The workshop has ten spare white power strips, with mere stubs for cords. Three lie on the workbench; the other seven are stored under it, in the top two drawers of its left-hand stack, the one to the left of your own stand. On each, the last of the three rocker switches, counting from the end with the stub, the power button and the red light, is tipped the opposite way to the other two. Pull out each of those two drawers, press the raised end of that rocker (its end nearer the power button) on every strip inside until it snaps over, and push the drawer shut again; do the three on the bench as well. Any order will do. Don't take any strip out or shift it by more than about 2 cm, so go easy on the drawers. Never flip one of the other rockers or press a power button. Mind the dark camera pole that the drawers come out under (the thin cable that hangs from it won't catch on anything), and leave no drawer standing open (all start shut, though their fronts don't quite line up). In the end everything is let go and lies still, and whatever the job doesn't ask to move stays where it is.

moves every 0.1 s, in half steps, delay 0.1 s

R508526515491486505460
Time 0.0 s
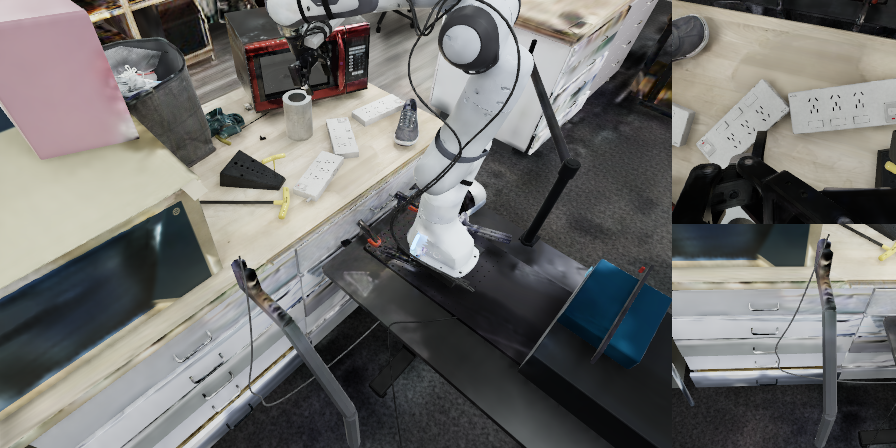C550 R492655503533594500446519418088e569583438

R514552530483474510460
R527592552469454518460
R539622566460442525460
R551644573457434533460
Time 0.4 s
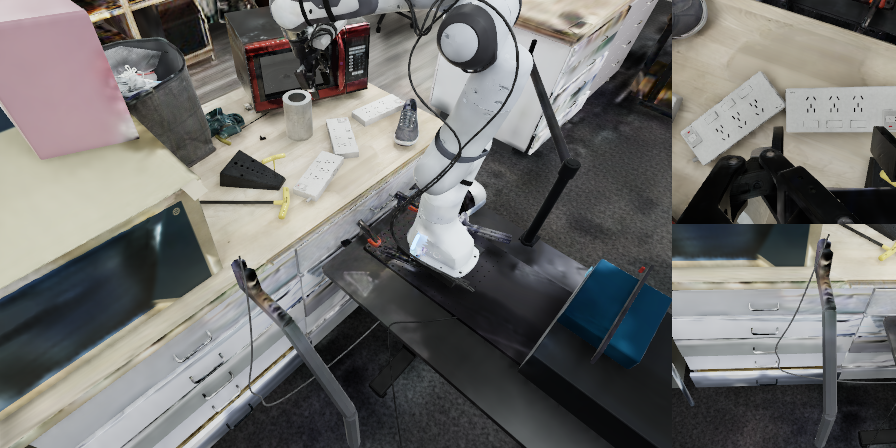C550 R494665509528596495461506408058e569583440

R555652572459430537460
R556654566462428539460
R554650560466426542460
R555648556470426542469
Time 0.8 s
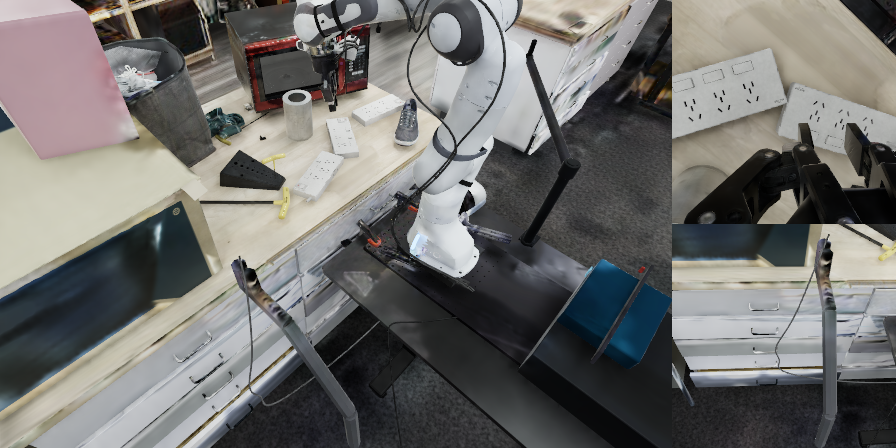C550 R503687520515597482497482402022e568584447

R555646554474428545478
R554640552480432544488
R550634549484436542500
R541610538491448535500
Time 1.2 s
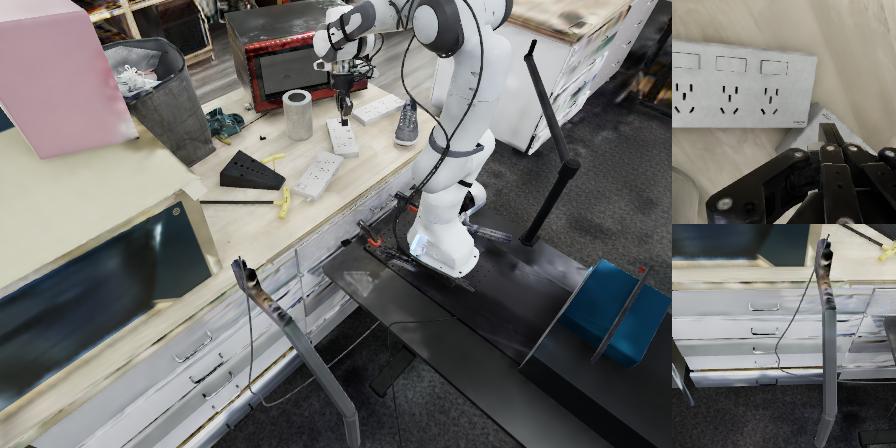C550 R512709528503596472536473411000e564586456

R530588530494458529500
R516550518497472520500
R503522510500484514500
R495504505501492508500
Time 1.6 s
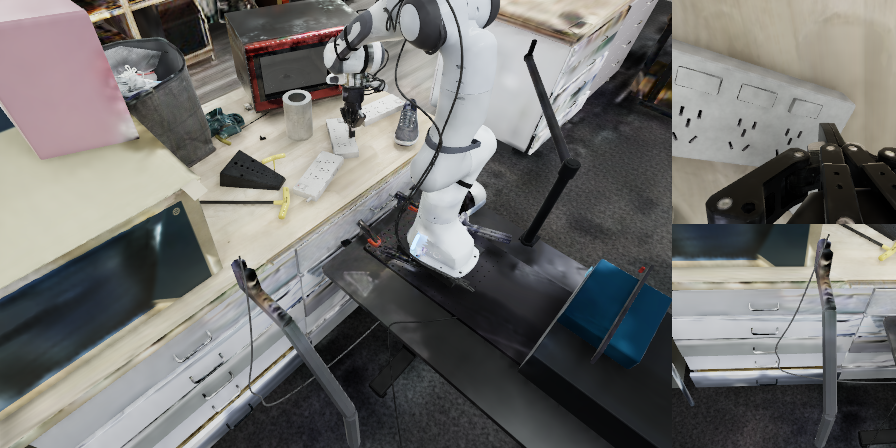C550 R517720531499595468553474419000e561588463

R493496505503496506500
R495494505503498506500
R495494505503500506500
R495494503
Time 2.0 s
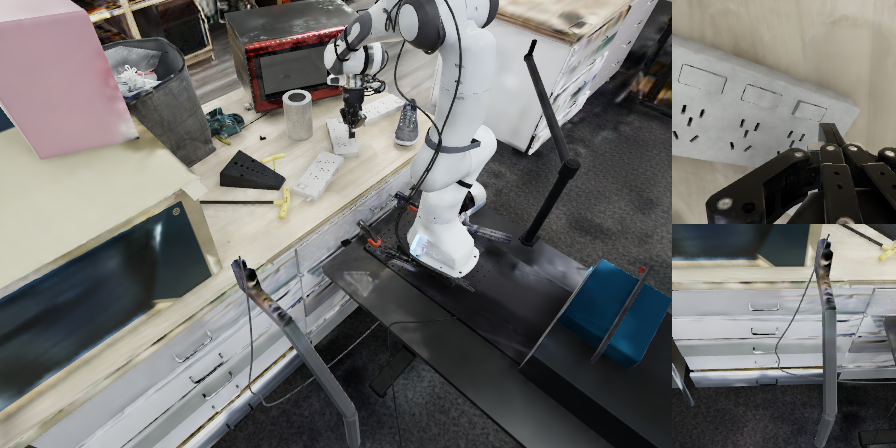C550 R516720532497595469555476420000e560589464

R500494500
R502496498
R504496499
R505496497
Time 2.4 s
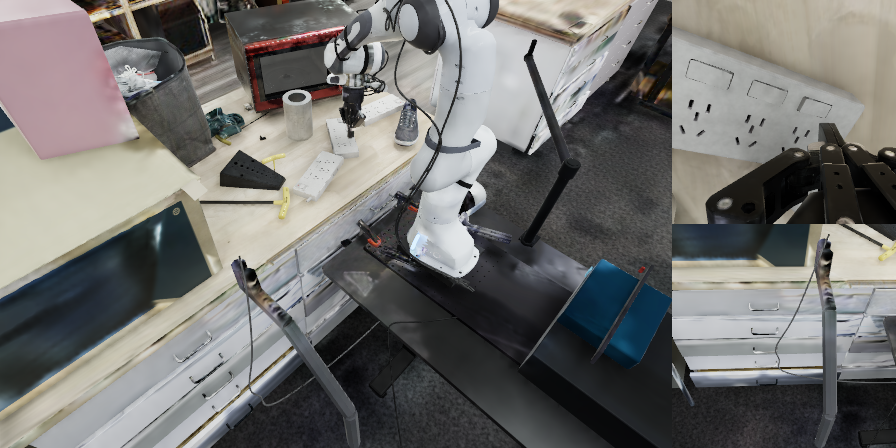C550 R516720532496595470555477420000e560588464

R505498497
R503500494
R501502494
R501502496
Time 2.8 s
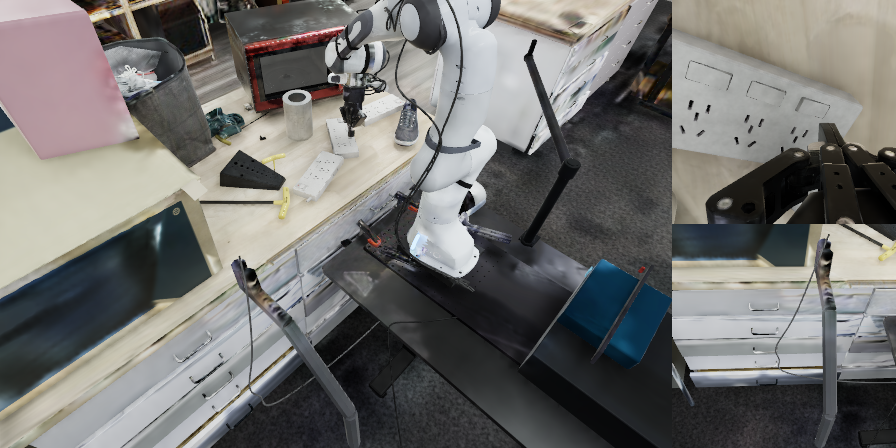C550 R516719532496595470555477419000e561588463

hold
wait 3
R499510506
R499518510
R499528508
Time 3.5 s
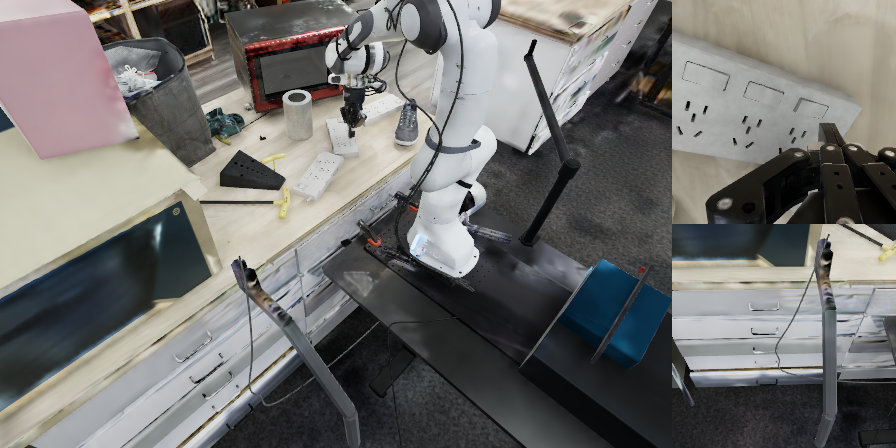C550 R516720532495595470555477419000e561588463

R499538508
R501544506
R499544506
R499542506
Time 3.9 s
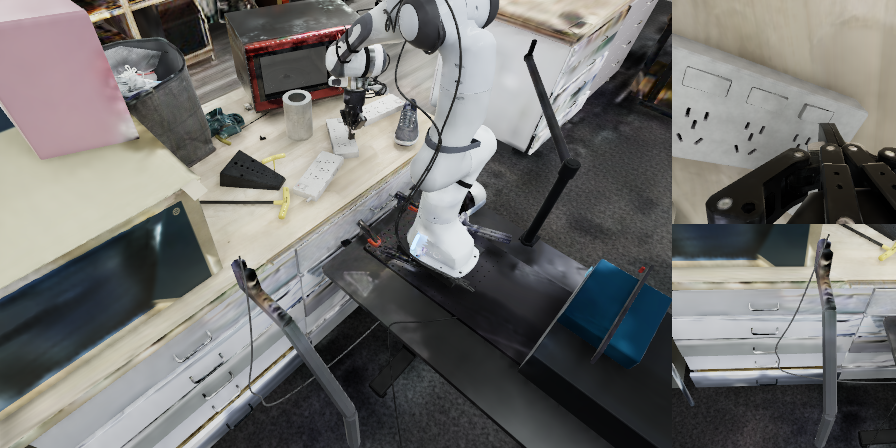C550 R517723532495595471555478419000e560589464

R499540508
R497536508
R497536508
R497534506
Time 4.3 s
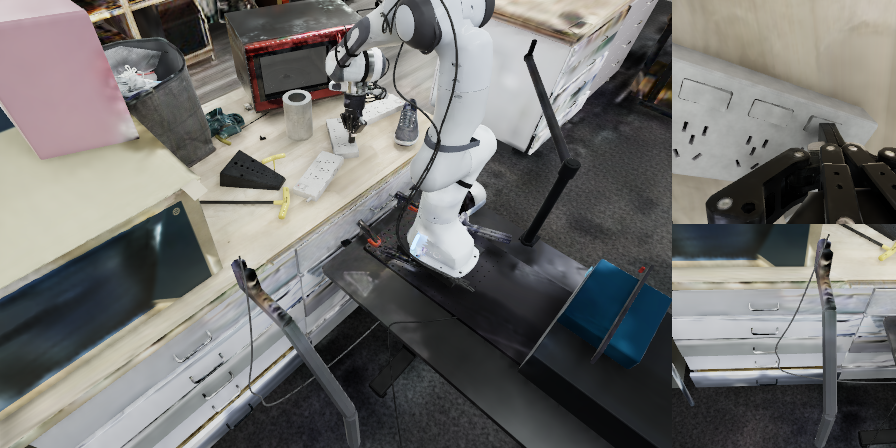C550 R517726532495595471554478419000e559589466

R497536504
R497538504
R497538504
R499518504
R499498504
R499474504
R499450504
R514436530498504502500
R530428559497508506500
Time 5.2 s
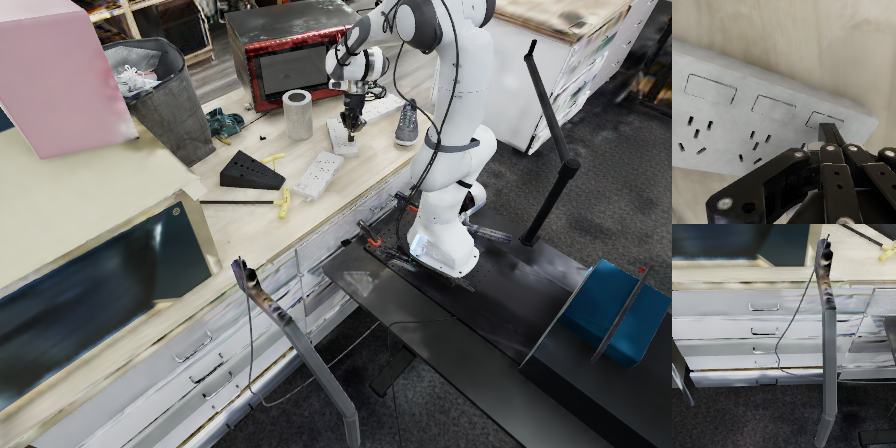C550 R516723533493596471555480419000e560589465

R558446597499516510500
R576470625498520514500
R584494641500524516500
R583514649500524514500
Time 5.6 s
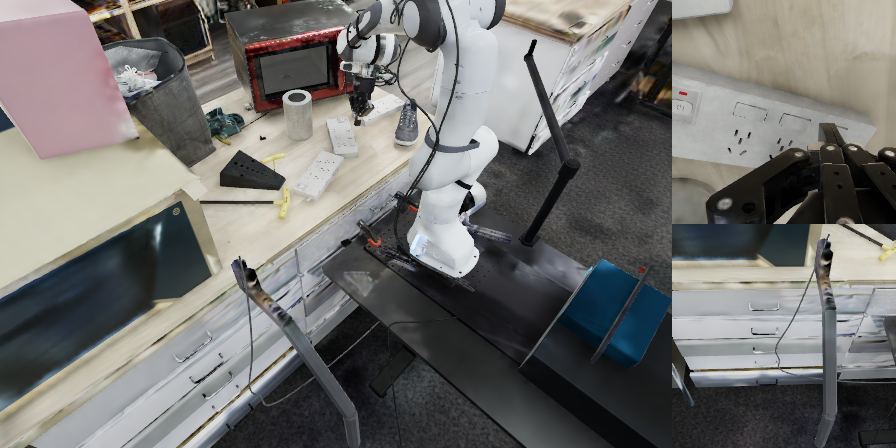C550 R526715548483596476547487413000e564589467

R575528645502522512500
R566536640503520508500
R550536620503516506500
R539534602503514505500
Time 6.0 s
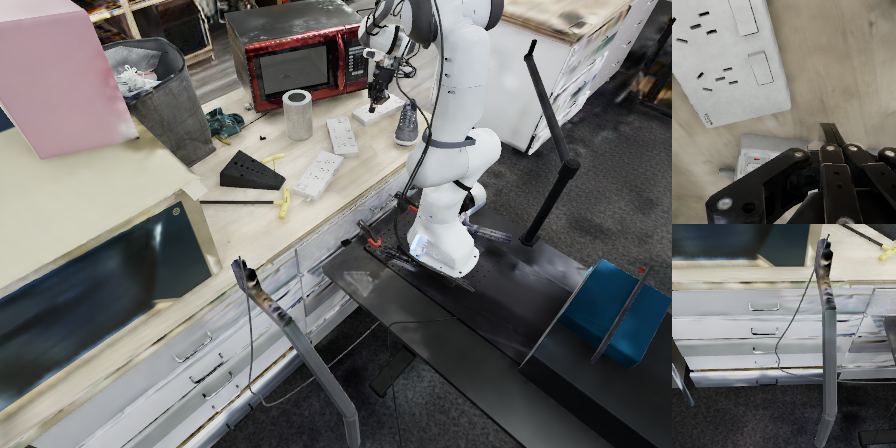C550 R538716567474595483536493407000e565593475

R519528571500508502500
R504522545
R494518527
R492514517
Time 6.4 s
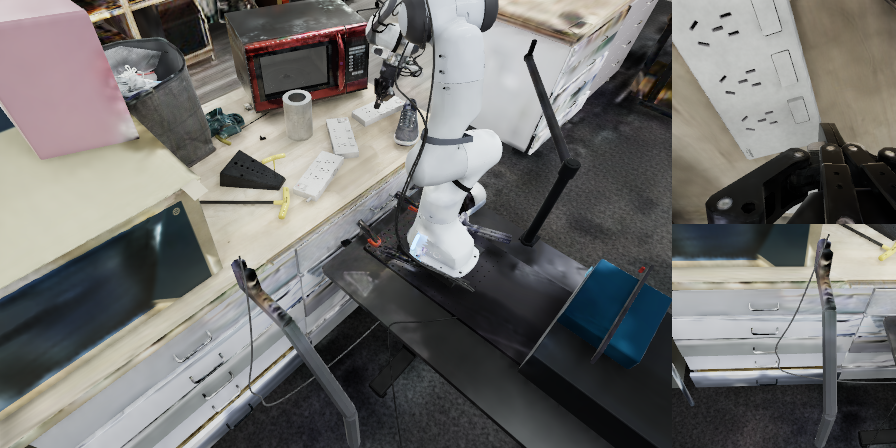C550 R542718574472595485532495406000e564596480

R492514513
R492514511
R493514509
R493510505
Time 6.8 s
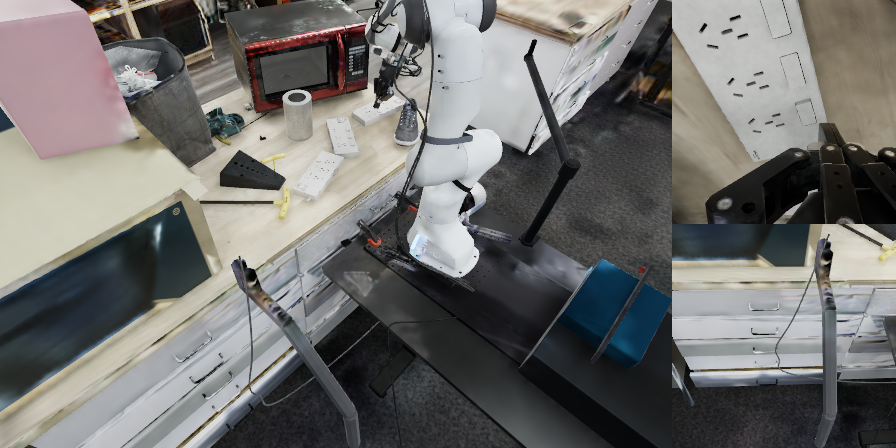C550 R541719576472595485533495406000e564597482

R496504501
hold
R498496498
R501494496
